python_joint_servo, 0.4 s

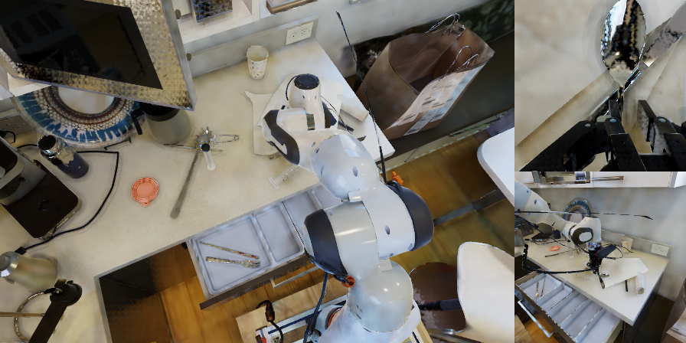R joints 11 19 -21 -112 7 130 -109, 599 -97 28, -2 -3 -100, -100 -8 2, 24. Camera 108 236 1030, 40 -15 -90, -35 -94 0
arm.servo_j([0.192, 0.327, -0.365, -1.963, 0.125, 2.265, -1.905])
arm.gripper.move(0.024)

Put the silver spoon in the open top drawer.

arm.servo_j([0.179, 0.350, -0.350, -1.954, 0.168, 2.288, -1.923])
arm.gripper.move(0.000)
